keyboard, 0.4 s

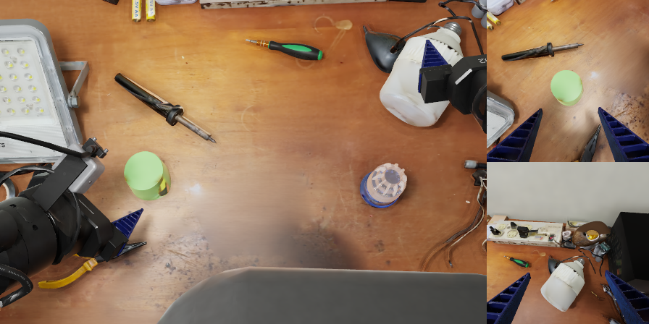R 231 657 296, -11 57 81, 99 0 13, 103. L -206 799 151, 44 76 47, 73 -1 -68, 78. Camera 880, -5 97 23, 100 5 0

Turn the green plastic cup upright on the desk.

L> d8 f14 w15 x1
